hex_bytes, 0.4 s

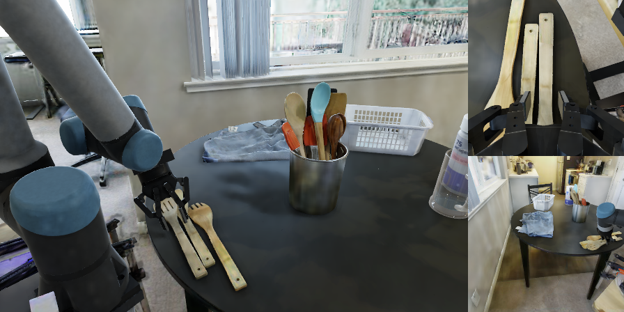R -153 471 598, 36 85 -38, -88 17 -45, 36. Camera 506, -1 45 89, 100 3 0

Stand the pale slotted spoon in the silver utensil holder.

7FA8017FF8008008009E2
